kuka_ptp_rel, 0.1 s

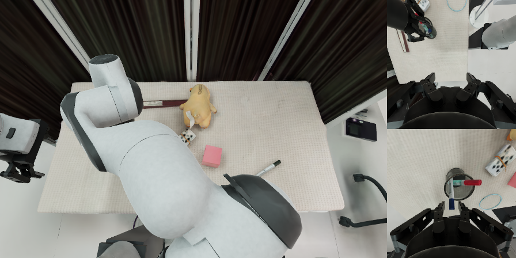R joints 59 41 -19 -84 28 105 -5, 415 255 138, -36 1 -93, -13 -99 4, 38. L joints 11 -36 16 -150 11 113 64, 305 418 303, -4 0 -100, -100 -1 4, 85. Camera 207 16 848, 36 1 -93, 6 -100 2

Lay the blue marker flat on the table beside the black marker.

R: PTP_REL {A1 -0.02, A2 0.17, A3 0.04, A4 0.13, A5 -0.01, A6 -0.09, A7 0.06}
R: GRIP(38.0)
